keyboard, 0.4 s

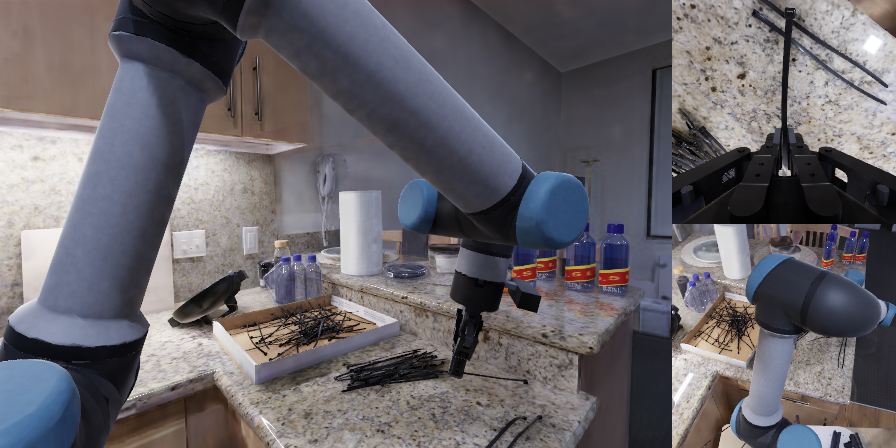R 195 272 522, -20 98 7, -34 0 -94, 4. Camera 365, 0 7 100, 100 2 0

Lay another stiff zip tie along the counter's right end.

> d12 f20 s20 q41 j1 x4
